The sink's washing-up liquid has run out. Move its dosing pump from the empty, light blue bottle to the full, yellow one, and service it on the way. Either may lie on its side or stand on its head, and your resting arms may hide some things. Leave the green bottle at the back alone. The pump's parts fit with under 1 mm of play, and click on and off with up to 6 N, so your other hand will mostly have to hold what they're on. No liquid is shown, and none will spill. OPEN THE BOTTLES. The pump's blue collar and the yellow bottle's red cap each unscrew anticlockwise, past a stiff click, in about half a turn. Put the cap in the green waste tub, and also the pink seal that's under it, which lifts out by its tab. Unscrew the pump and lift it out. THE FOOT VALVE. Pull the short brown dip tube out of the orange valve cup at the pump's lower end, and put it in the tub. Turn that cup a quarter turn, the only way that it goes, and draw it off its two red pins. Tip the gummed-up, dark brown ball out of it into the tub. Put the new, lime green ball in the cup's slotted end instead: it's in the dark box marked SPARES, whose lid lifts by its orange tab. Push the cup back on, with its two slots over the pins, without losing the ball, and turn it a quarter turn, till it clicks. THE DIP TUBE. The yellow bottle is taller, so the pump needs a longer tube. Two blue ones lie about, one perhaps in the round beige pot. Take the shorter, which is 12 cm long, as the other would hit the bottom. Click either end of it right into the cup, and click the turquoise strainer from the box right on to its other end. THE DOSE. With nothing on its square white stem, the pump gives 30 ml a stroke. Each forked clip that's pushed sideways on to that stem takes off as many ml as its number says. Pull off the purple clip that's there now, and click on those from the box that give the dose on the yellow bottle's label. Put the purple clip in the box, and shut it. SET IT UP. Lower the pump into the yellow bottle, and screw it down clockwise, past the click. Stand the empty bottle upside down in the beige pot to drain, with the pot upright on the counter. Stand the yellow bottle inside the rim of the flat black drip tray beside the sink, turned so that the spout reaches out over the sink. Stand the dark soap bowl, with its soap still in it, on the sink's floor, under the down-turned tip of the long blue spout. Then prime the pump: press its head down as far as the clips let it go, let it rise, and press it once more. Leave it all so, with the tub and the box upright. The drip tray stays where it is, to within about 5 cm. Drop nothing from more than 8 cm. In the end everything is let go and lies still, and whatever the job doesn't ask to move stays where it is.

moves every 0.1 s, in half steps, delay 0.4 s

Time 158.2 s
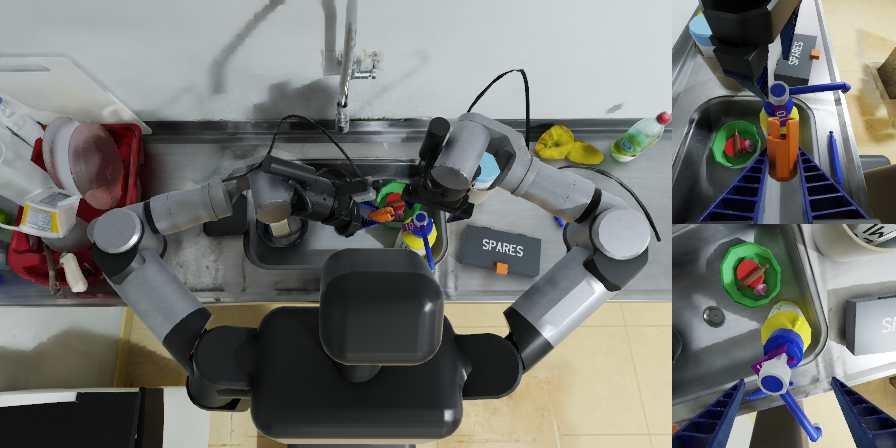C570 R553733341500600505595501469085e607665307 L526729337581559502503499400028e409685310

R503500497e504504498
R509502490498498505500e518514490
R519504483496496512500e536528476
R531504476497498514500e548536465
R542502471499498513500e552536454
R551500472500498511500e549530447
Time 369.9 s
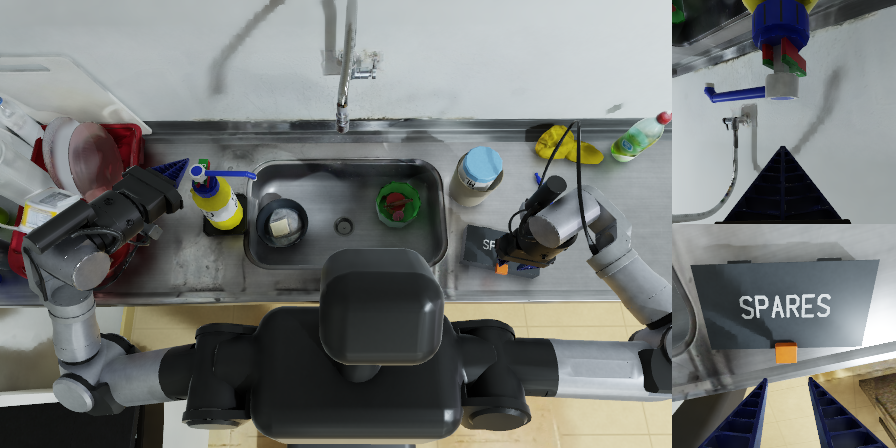C570 R602752315499600500598500480041e632675262 L427694354544545578413500549000e389712254

L500500500500500500540
L500500500500500500540
L500500500500500500529
L500500500500500500516
L500500500500500500506
hold
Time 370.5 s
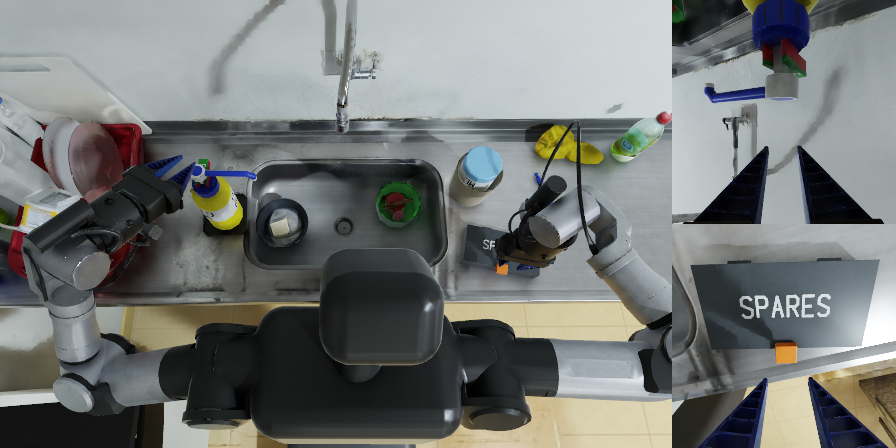C570 R602752315499600500598500480041e632675262 L427695354544545578413500549043e389713254

hold
hold
hold
hold
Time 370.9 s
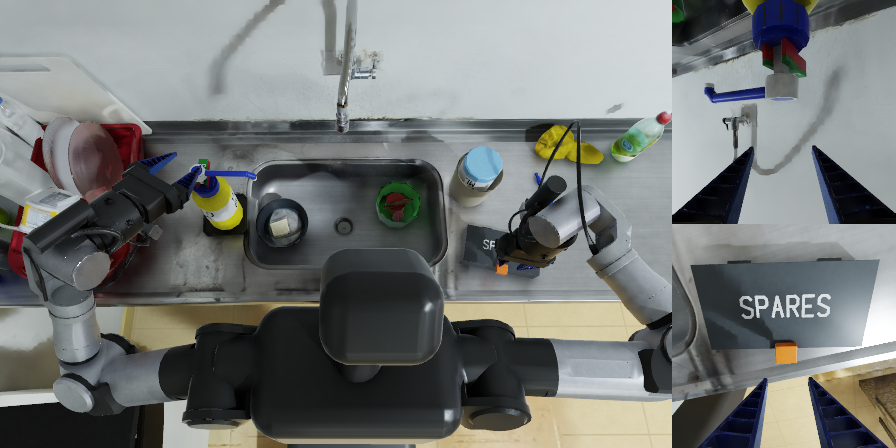C570 R602752315499600500598500480041e632675262 L427695354544545578413500549059e389713254

hold
hold
hold
hold
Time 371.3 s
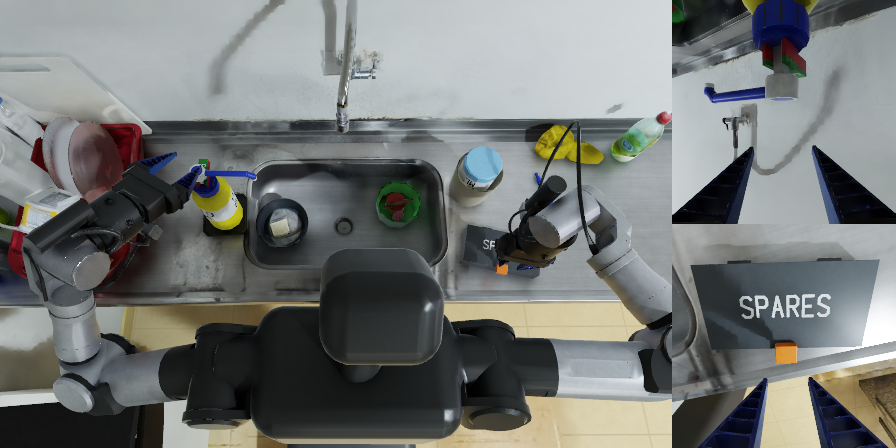C570 R602752315499600500598500480041e632675262 L427695354544545578413500549059e389713254

hold
hold
hold
hold
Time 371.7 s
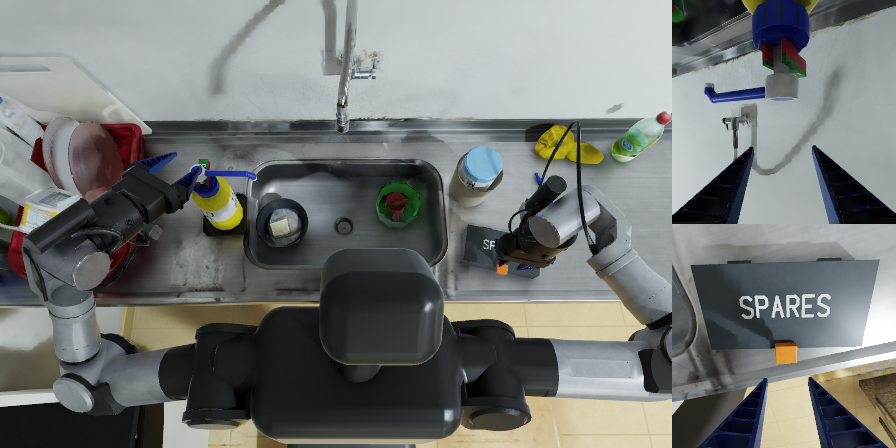C570 R602752315499600500598500480041e632675262 L427695354544545578413500549059e389713254

hold
hold
hold
hold
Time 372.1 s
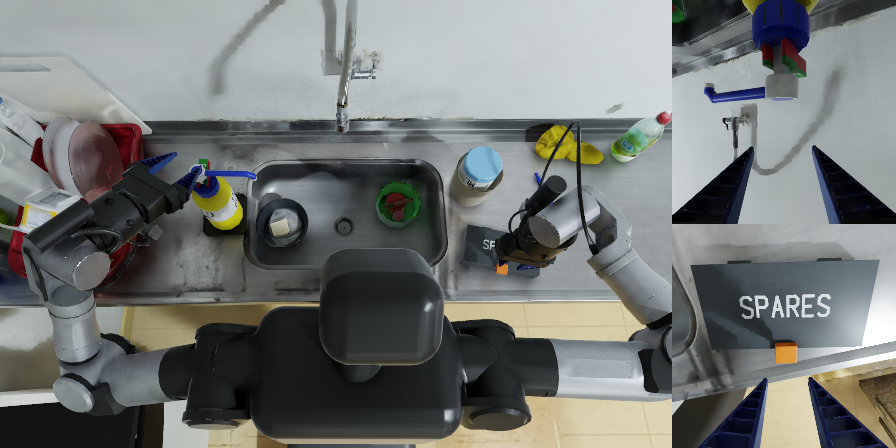C570 R602752315499600500598500480041e632675262 L427695354544545578413500549059e389713254

done
